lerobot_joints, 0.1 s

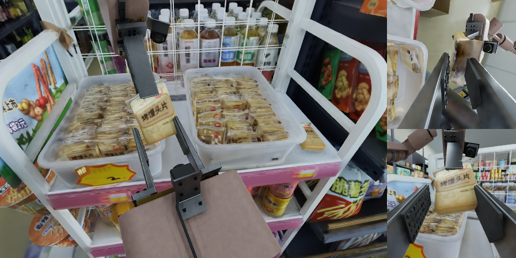R joints -76 63 42 -79 -6 -47 36, 413 -61 150, 42 85 32, 90 -44 0, 49. L joints -143 -103 127 -65 -66 96 -28, 439 -15 188, -32 -63 -71, -31 -64 70, 16. Camera 275 -234 345, 59 48 -65, 63 -78 0
{"right_j1.pos": -76.1, "right_j2.pos": 62.9, "right_j3.pos": 41.6, "right_j4.pos": -78.9, "right_j5.pos": -6.0, "right_j6.pos": -46.8, "right_j7.pos": 35.8, "right_grip.pos": 59, "left_j1.pos": -142.5, "left_j2.pos": -103.3, "left_j3.pos": 126.5, "left_j4.pos": -64.6, "left_j5.pos": -66.0, "left_j6.pos": 95.8, "left_j7.pos": -27.9, "left_grip.pos": 20}

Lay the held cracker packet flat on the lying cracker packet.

{"right_j1.pos": -76.1, "right_j2.pos": 62.8, "right_j3.pos": 41.7, "right_j4.pos": -78.9, "right_j5.pos": -6.0, "right_j6.pos": -46.8, "right_j7.pos": 35.8, "right_grip.pos": 54, "left_j1.pos": -142.4, "left_j2.pos": -103.3, "left_j3.pos": 126.6, "left_j4.pos": -64.9, "left_j5.pos": -66.0, "left_j6.pos": 96.0, "left_j7.pos": -28.1, "left_grip.pos": 42}
